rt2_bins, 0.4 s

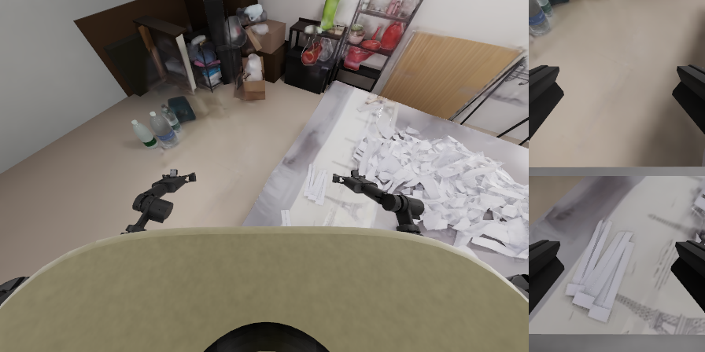R 597 -399 280, 73 3 -68, 2 -100 -3, 78. L 605 405 284, 74 1 -67, 1 -100 0, 78. Base. Camera 119 0 1046, 53 0 -85, 0 -100 0

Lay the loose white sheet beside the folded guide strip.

0 128 128 128 128 128 128 0 128 128 128 128 128 128 0 134 128 136
